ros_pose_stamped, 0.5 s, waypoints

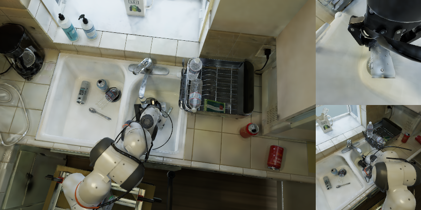R 579 -206 -118, 50 -2 -87, -83 -29 -47, 58. Camera 175 -305 1289, 29 6 -96, 21 -98 0
pose: {position: {x: 0.5787, y: -0.2056, z: -0.1184}, orientation: {x: -0.774, y: 0.578, z: -0.212, w: 0.147}}
gripper: {position: 0.0577}

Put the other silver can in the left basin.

pose: {position: {x: 0.5675, y: -0.2013, z: -0.1115}, orientation: {x: -0.765, y: 0.588, z: -0.213, w: 0.151}}
gripper: {position: 0.0568}
